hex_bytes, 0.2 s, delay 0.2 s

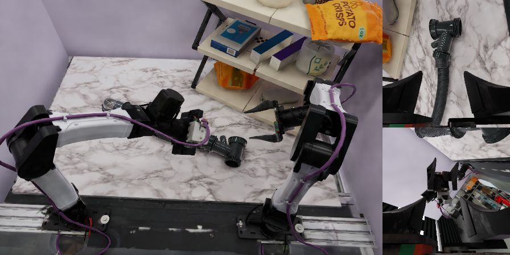R 187 661 498, -86 48 14, 17 55 -82, 74. L 19 736 499, 78 61 11, -19 41 -89, 85. Camera 871, 0 81 59, 100 0 0

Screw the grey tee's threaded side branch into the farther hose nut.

8008008008008008002167FD802802800800800000
